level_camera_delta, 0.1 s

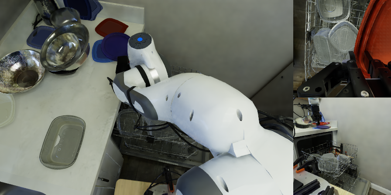R -7 750 429, 3 99 10, 5 -10 99, 20. Camera 825, 0 89 45, 100 0 0

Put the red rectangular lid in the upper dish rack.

R537499514501487499480
